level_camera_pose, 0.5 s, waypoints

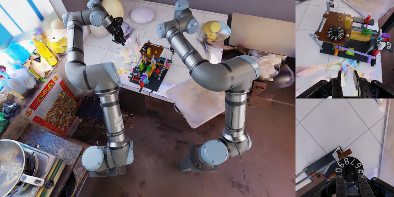R 178 850 867, 0 100 1, 54 1 -84, 23. L -193 835 903, 46 88 -10, -23 1 -97, 30. Camera 1068, -2 89 47, 100 2 0
R545712467500600501554501416023 L452709476546588490477501403030

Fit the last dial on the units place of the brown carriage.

R510709468500600501576501435000 L452709476546588490477501403029
